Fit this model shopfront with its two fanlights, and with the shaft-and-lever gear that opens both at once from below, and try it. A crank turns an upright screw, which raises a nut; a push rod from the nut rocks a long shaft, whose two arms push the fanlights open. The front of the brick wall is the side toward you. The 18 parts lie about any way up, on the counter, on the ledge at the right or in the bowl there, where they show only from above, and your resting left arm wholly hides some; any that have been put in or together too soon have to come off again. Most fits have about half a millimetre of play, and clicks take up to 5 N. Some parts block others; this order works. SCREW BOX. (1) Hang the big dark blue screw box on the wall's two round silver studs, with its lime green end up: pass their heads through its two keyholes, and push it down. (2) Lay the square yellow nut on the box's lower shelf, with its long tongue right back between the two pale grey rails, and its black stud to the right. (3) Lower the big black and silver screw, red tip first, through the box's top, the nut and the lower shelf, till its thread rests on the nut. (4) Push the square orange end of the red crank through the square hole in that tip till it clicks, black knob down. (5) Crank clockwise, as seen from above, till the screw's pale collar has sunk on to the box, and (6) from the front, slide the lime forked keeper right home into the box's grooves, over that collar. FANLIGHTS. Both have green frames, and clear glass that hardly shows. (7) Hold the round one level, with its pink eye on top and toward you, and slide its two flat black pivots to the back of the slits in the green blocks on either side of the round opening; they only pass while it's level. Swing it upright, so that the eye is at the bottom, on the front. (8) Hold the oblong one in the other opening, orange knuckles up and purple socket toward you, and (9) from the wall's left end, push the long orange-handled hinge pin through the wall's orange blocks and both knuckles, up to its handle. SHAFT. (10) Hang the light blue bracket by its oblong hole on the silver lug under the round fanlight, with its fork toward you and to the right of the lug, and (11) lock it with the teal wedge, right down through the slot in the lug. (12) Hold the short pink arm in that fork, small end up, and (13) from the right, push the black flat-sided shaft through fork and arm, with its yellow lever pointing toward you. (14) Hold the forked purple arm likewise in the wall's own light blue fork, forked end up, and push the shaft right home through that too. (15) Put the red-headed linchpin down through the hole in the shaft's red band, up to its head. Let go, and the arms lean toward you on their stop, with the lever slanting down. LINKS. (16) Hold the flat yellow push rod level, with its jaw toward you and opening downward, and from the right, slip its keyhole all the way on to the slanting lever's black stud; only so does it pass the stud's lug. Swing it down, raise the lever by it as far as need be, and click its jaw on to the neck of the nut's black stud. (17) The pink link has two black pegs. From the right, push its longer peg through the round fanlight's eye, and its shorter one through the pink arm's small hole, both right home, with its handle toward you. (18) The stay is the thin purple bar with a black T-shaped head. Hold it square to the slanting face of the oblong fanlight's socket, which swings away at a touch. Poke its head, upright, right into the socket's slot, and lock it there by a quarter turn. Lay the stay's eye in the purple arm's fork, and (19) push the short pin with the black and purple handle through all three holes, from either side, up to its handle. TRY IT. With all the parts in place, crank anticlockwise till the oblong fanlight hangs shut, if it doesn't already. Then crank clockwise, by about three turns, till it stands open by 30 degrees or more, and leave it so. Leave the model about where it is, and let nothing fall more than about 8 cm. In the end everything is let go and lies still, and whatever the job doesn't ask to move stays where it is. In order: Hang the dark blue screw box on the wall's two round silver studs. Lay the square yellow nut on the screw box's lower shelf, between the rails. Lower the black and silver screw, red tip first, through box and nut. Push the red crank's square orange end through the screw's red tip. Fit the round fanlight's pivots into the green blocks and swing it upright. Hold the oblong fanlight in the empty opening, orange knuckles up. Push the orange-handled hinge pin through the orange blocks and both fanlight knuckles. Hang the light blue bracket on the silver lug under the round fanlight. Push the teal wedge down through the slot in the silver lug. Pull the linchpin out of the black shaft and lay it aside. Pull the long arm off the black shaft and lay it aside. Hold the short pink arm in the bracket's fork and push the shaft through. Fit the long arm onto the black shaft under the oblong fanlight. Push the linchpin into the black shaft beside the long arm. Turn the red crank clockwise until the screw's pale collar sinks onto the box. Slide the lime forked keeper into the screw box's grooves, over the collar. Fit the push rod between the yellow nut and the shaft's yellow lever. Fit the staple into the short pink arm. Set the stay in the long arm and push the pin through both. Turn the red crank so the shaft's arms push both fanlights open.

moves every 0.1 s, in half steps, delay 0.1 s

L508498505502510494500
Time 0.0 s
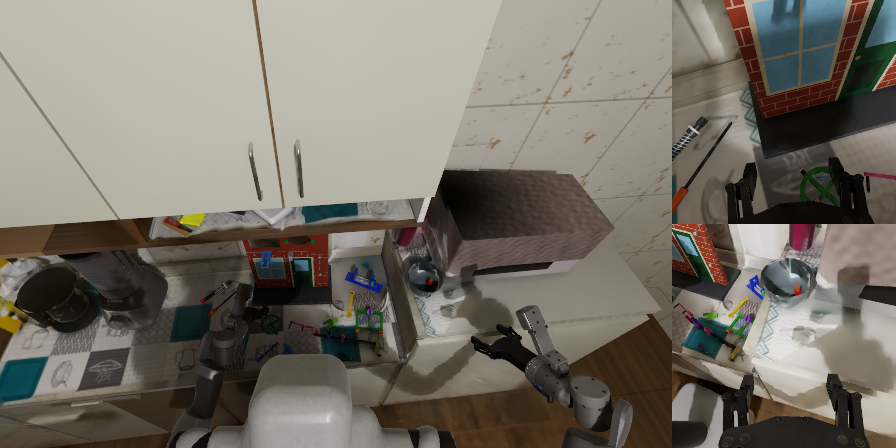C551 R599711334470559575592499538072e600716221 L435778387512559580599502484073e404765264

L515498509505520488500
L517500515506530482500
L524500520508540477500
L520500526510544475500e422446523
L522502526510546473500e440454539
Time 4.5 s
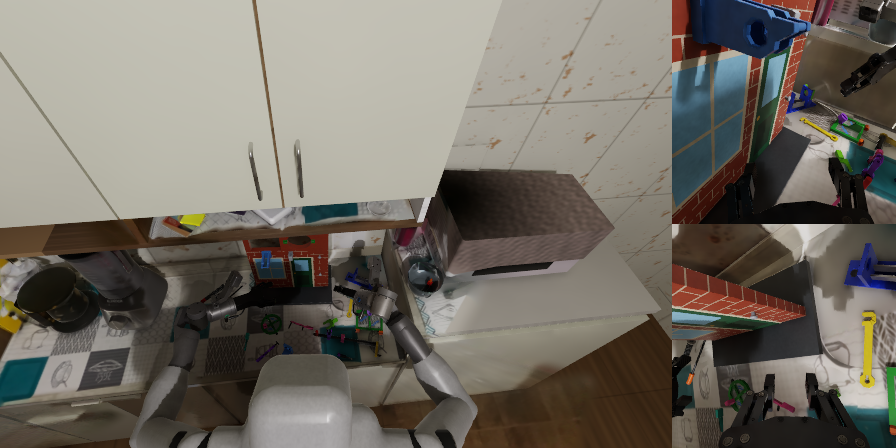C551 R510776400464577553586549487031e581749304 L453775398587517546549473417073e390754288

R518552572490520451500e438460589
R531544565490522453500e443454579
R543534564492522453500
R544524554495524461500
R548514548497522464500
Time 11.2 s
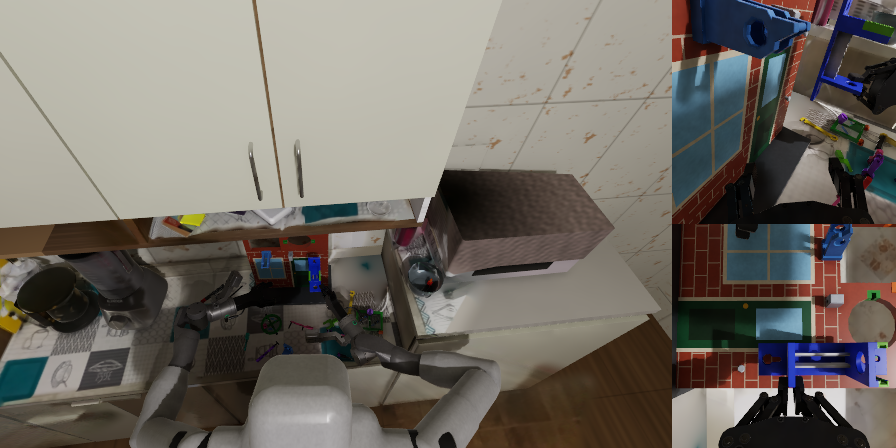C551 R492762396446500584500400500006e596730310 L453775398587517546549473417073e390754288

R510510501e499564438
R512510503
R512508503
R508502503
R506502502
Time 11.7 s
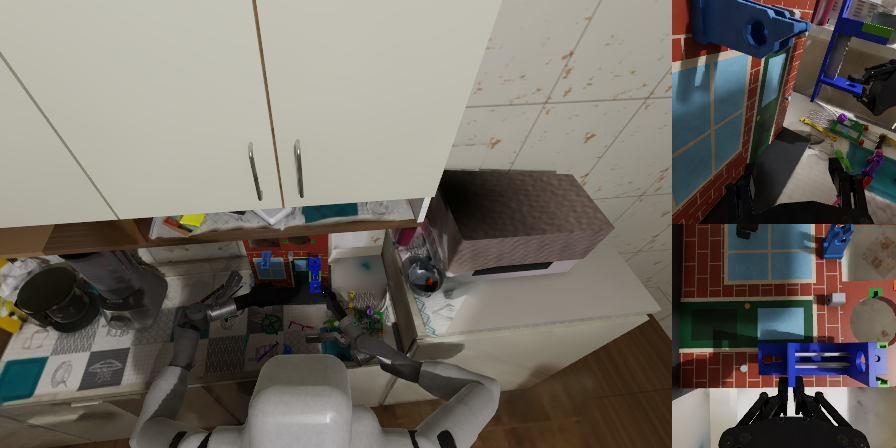C551 R493763395447501585500400501006e596738303 L453775398587517546549473417073e390754288

R506500502
R504498502
hold
hold
hold
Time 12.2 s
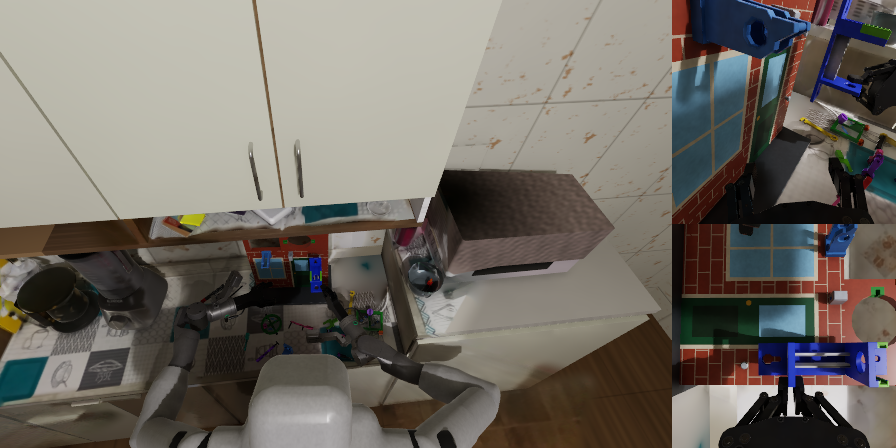C551 R493763396447501585500400501006e596739301 L453775398587517546549473417073e390754288

hold
R509480487500504500495
R516458473500508500495
R500424458500514498495
R482402448498520496495
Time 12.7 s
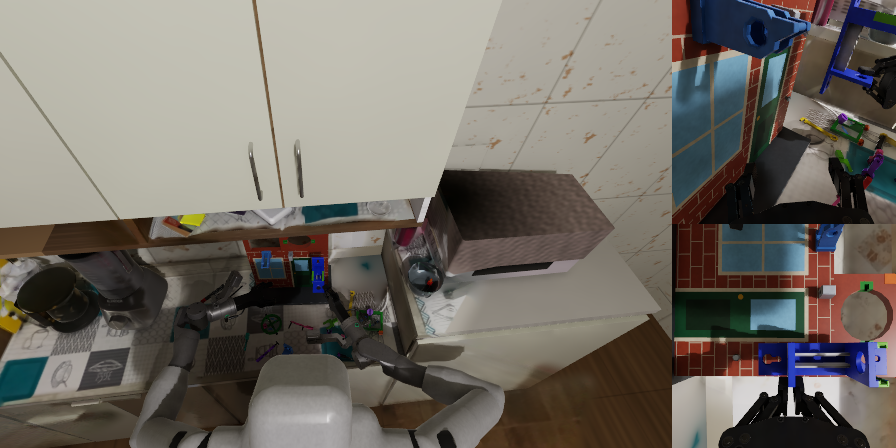C551 R496757392452502588498400501006e598738300 L453775398587517546549473417073e390754288

R465468491502504502495
R456552540504488504495
R505610565500490500495
R529608559500490502495
R542590548500494500495
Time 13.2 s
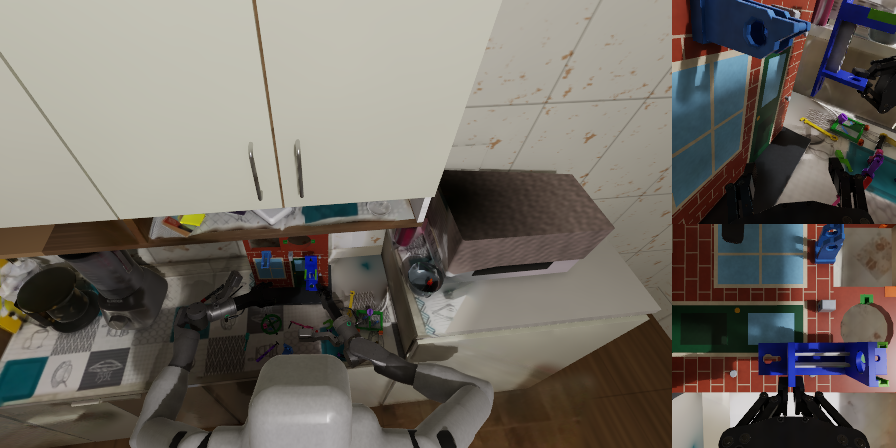C551 R492765398449500586500400500006e593741303 L453775398587517546549473417073e390754288

R535564537500496500495
R519532534
R507510535
R498496522
R501494510
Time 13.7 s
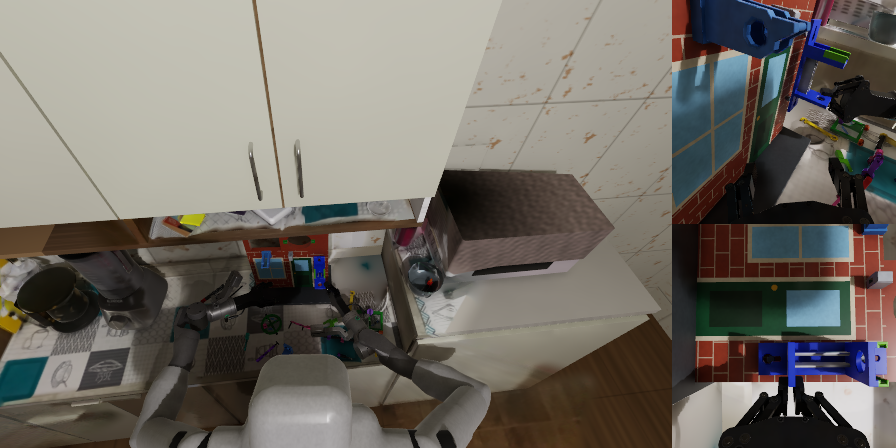C551 R496773406447500585500400500006e591743303 L453775398587517546549473417073e390754288

hold
hold
R502496502
R502494502
R502494500
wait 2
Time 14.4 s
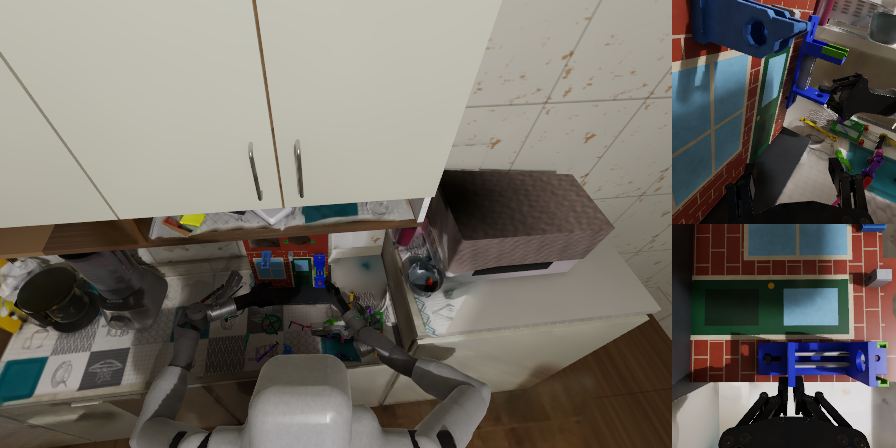C551 R496772406447500585500400500006e591743304 L453775398587517546549473417073e390754288

hold
hold
hold
R500500500
R500502498
hold
hold
hold
hold
hold
hold
R500504500
R500506500
R500506500
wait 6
R500500502
R499500506
R499498508
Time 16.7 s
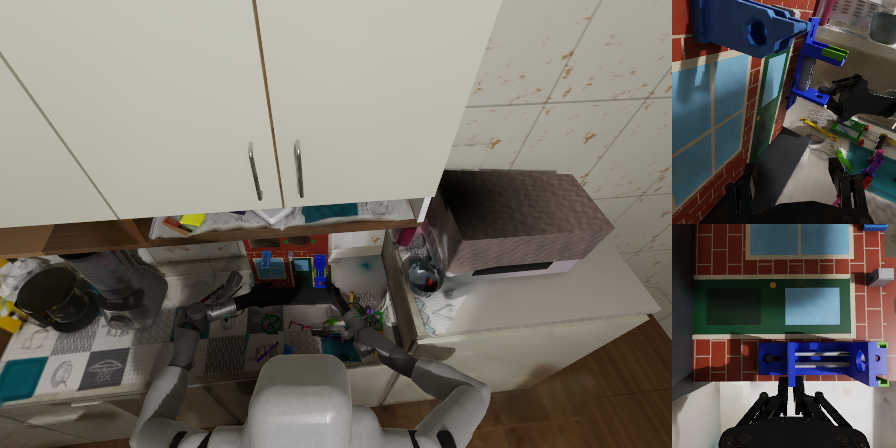C551 R496773406447500585500400500006e591743304 L453775398587517546549473417073e390754288

R501494510
R499494510
R499496512
R499496512
R501494512
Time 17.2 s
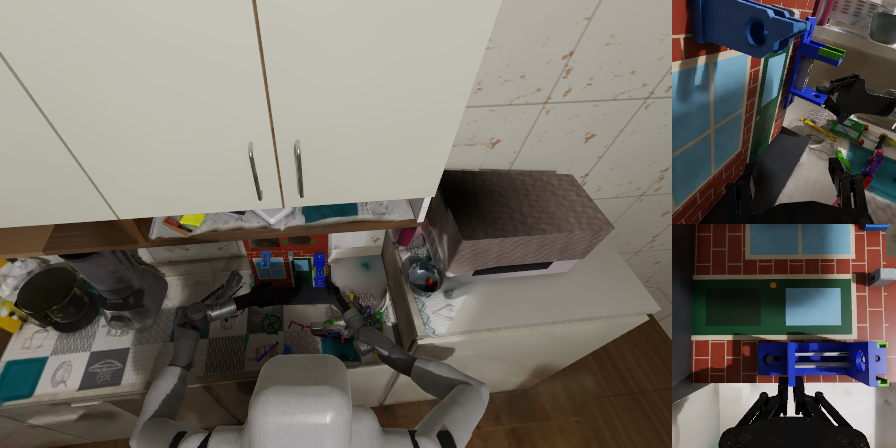C551 R496773407447499585500400499006e590743304 L453775398587517546549473417073e390754288

R503494512
R505494512
R505494510
R505494510
R505494510
R505494510
R505494510
R505494510
R505494510
R505494510
R505494510
R505494510
R505494510
R505494510
R505494510
R505494510
R505494510
R503494506500498502495
R504494502500494504495
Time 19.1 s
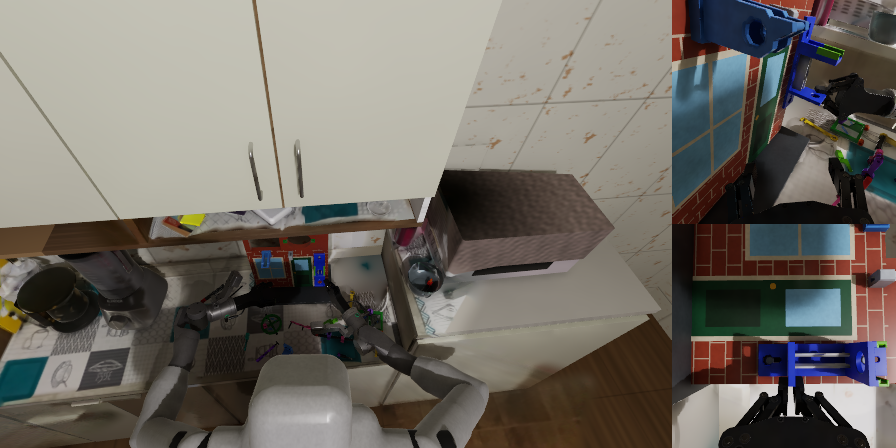C551 R496773407446500584501400500006e590743305 L453775398587517546549473417073e390754288

R506494504500496500495
R507496507500500496495
R506496504501500494495
R504498502
R502500502500502500495
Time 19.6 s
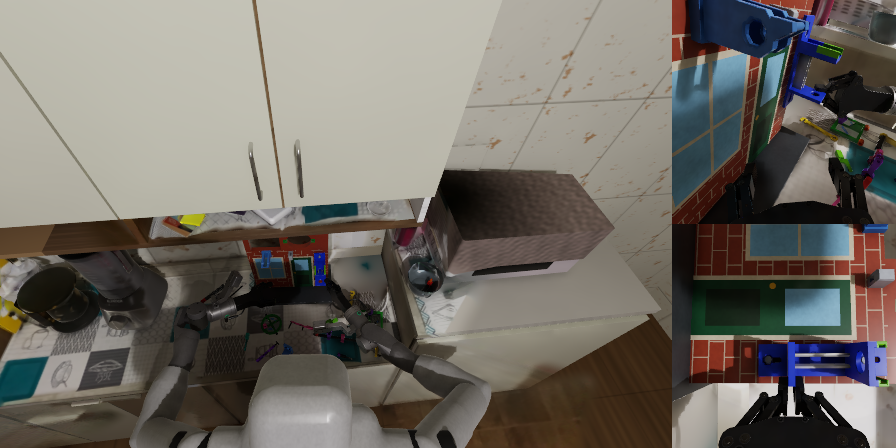C551 R496773408444501583499400500006e591742305 L453775398587517546549473417073e390754288

R498500500502502504495
R496500500
R496500502500500504495
R500496502500500500495
R500494502499500494495
